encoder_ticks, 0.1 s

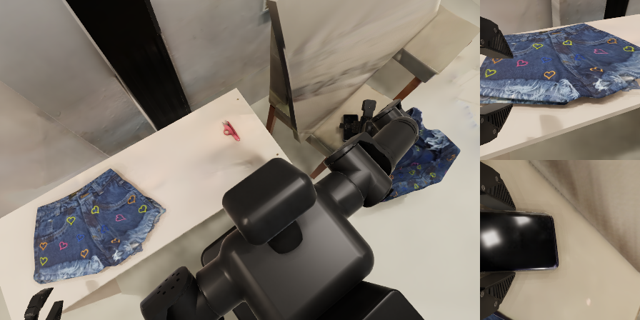R joints -8 -69 84 -51 -135 -10 11, 178 -732 -228, 35 -28 -89, -68 -73 -4, 82. L joints -33 108 -74 -59 -30 -64 27, 268 630 119, 65 -33 -69, -62 29 -73, 60. Camera 36 84 1038, 25 -19 -95, -60 -80 0
1963,1263,3008,1467,508,1931,2168,82,1671,3275,1207,1378,1701,1317,2353,60

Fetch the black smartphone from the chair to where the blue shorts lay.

1973,1221,3006,1400,504,1905,2152,62,1671,3275,1207,1378,1701,1317,2353,60
